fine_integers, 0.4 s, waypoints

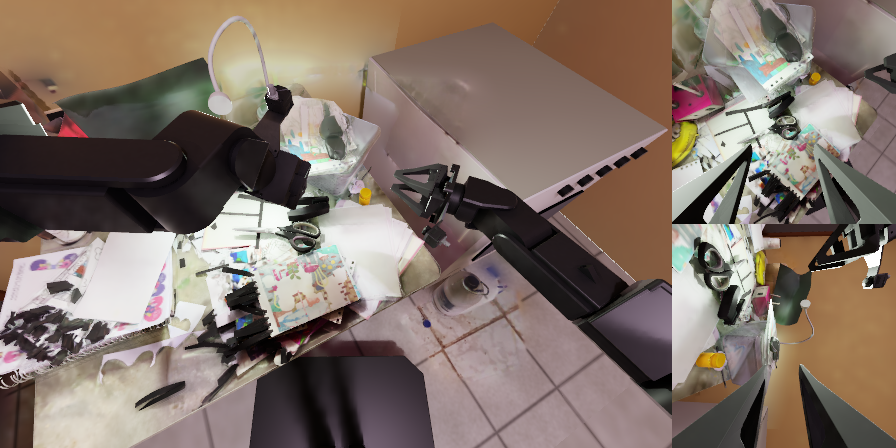R 542 -101 164, 43 90 -5, 2 5 100, 35. L 496 105 224, 46 -20 -87, -40 -91 -1, 69. Base. Camera 218 24 564, 50 -1 -86, -1 -100 1
54238,-10124,16374,4582,20335,19307,3526,49553,10493,22403,28785,-6124,7749,6888,0,0,0

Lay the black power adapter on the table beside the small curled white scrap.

54237,-10123,16376,4584,20312,19336,3520,49550,10506,22393,28785,-6124,7748,6873,2049,-71,-127
